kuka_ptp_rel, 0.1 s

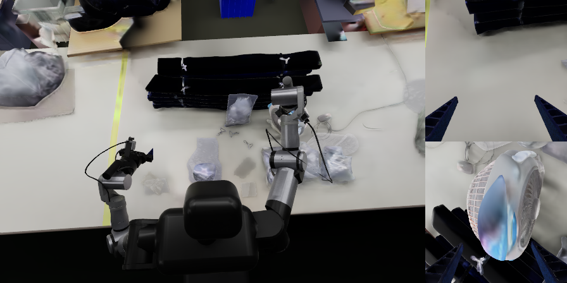R joints -77 -44 7 -49 -15 98 54, 573 -462 302, 24 -43 -87, -42 76 -50, 91. L joints -3 30 24 -126 47 74 102, 441 325 206, 79 -20 -58, -27 -96 -2, 103. Camera 20 -28 1292, 37 -2 -93, -6 -100 -1

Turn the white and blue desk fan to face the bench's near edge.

R: PTP_REL {A1 0.28, A2 0.20, A3 0.04, A4 0.74, A5 0.06, A6 -0.87, A7 -0.02}
R: GRIP(89.5)
